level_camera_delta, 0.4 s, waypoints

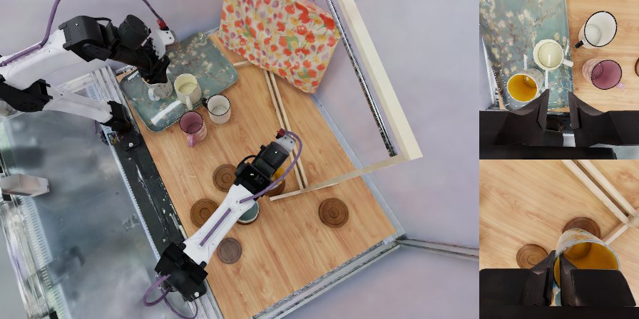R 84 785 163, 26 85 47, 81 7 -58, 7. L -244 688 445, 51 81 28, 47 1 -88, 35. Camera 931, 0 97 23, 100 0 0

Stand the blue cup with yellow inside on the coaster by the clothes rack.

R511503497504494496493 L500500500500500500499
